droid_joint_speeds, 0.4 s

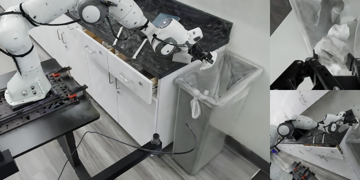R joints -22 65 -5 -73 0 183 -30, 817 -381 33, 65 -33 -68, 4 92 -40, 50. Camera -127 -1060 762, 43 63 -65, 82 -57 0

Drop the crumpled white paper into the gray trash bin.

[-0.03, 0.11, 0.01, 0.14, 0.00, 0.00, -0.01, 0.88]
